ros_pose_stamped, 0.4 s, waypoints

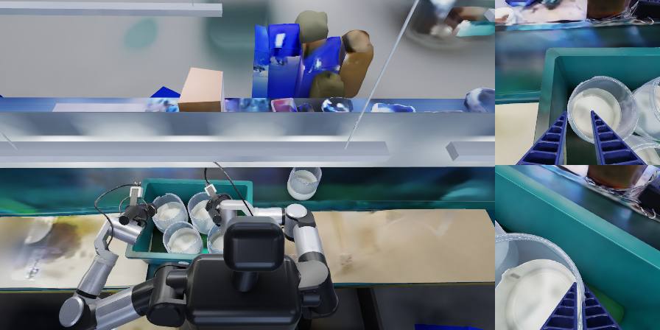R 474 129 182, 68 31 -66, 52 -84 14, 7. L 397 410 284, 74 -1 -67, -1 -100 0, 32. Camera -177 6 1416, 56 -2 -82, -2 -100 2
right_pose: {position: {x: 0.4737, y: 0.1292, z: 0.1818}, orientation: {x: -0.869, y: -0.276, z: -0.407, w: 0.050}}
right_gripper: {position: 0.0068}
left_pose: {position: {x: 0.3967, y: 0.4098, z: 0.2840}, orientation: {x: 0.913, y: -0.005, z: 0.408, w: 0.004}}
left_gripper: {position: 0.0323}

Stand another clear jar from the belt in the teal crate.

right_pose: {position: {x: 0.4723, y: 0.1286, z: 0.1707}, orientation: {x: -0.870, y: -0.277, z: -0.405, w: 0.049}}
right_gripper: {position: 0.0000}
left_pose: {position: {x: 0.3966, y: 0.4098, z: 0.2840}, orientation: {x: 0.913, y: -0.004, z: 0.408, w: 0.005}}
